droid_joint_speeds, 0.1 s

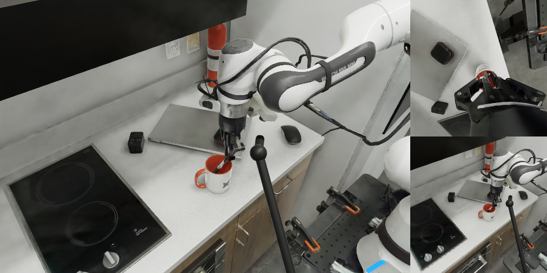R joints -70 58 92 -134 -65 110 -8, 458 142 124, -1 0 -100, -93 36 1, 13. Camera 46 581 741, 57 -47 -67, -64 -77 0

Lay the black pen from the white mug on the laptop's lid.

[-0.10, -0.08, 0.08, -0.09, 0.09, 0.08, 0.69, 1.00]
